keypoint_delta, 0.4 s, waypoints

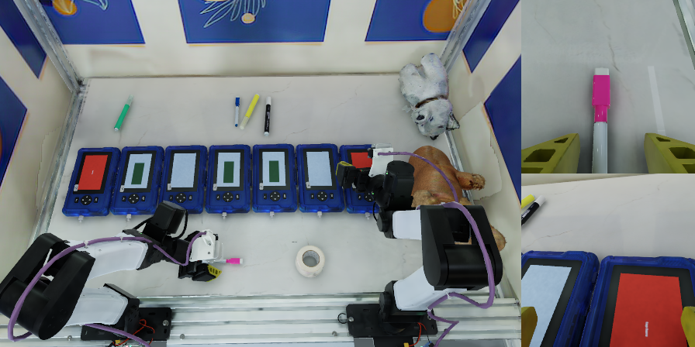R 259 890 544, -23 41 88, 97 15 19, 93. L -111 955 297, 75 66 -3, -1 -4 -100, 41. Camera 970, -1 87 50, 100 1 0

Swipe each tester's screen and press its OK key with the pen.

R500500500 L501501503502501509502497500
